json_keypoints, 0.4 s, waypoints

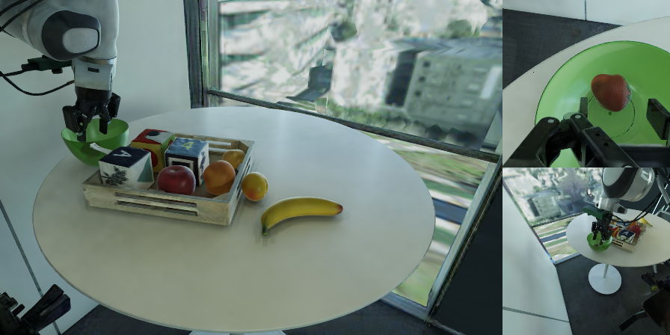R 538 311 69, -6 31 -95, 99 16 -1, 61. Camera 166 -416 398, 72 48 -50, 57 -82 3
{"arm": {"points": [544.7, 274.7, 183.0, 498.1, 305.0, 69.2, 577.7, 317.7, 68.6]}}

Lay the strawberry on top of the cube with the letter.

{"arm": {"points": [541.6, 289.0, 143.0, 495.2, 317.8, 28.9, 574.4, 331.6, 28.4]}}
